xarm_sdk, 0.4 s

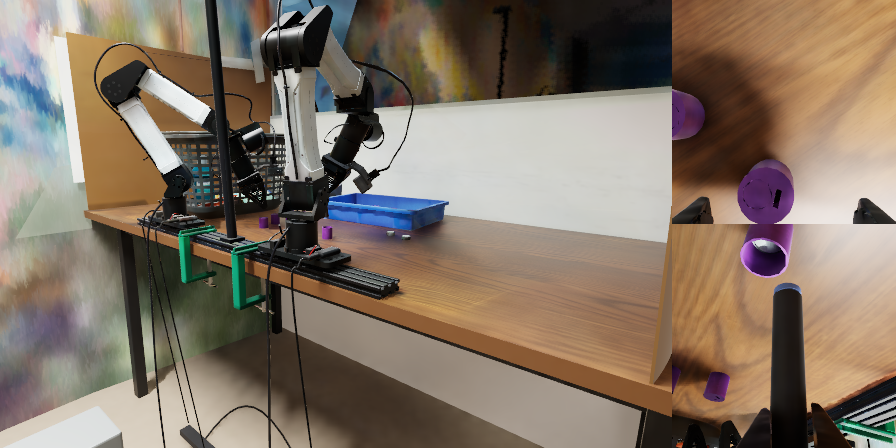R 205 -124 129, -11 46 -88, -90 -42 -11, 13. L 196 117 76, 37 -25 -89, -59 -81 -2, 50. Camera -519 -792 242, 74 64 -20, 66 -75 0
right.set_servo_cartesian([204.7, -123.6, 129.4, -172.9, 27.7, -61.6])
right.set_gripper_position(116)
left.set_servo_cartesian([195.8, 117.4, 76.0, -178.5, -26.6, -37.0])
left.set_gripper_position(433)

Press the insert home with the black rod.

right.set_servo_cartesian([213.7, -115.0, 125.7, -173.6, 30.6, -63.4])
right.set_gripper_position(0)
left.set_servo_cartesian([190.8, 129.1, 64.6, -179.8, -28.5, -32.8])
left.set_gripper_position(436)
